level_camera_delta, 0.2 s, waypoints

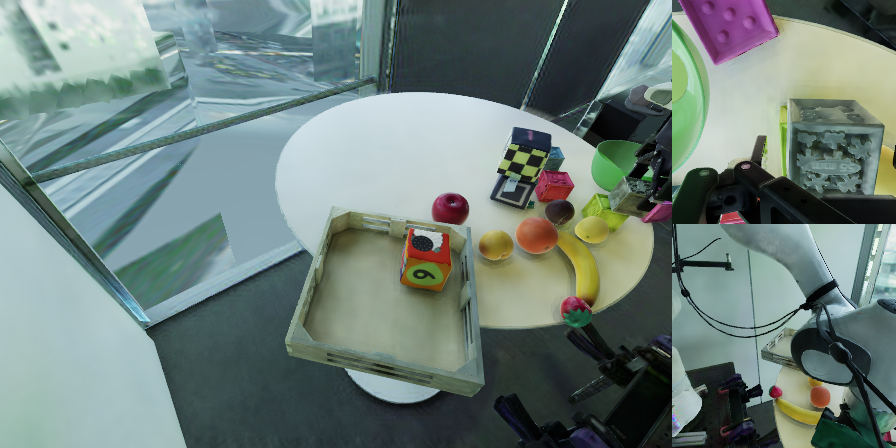R 605 429 497, 0 100 0, -34 -1 -94, 88. Camera 518, 0 72 69, 100 0 0

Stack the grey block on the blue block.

R500500500500500500460
